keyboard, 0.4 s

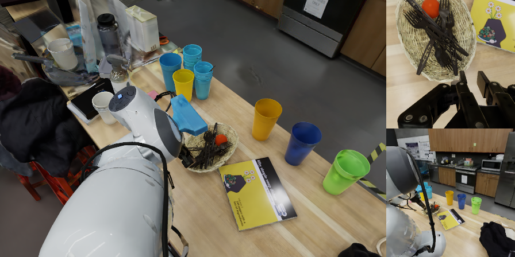R -12 685 441, 39 91 17, 48 -4 -88, 23. Camera 821, 0 78 63, 100 0 0

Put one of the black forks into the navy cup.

> a6 f23 s5 k2 q4 l2 x1
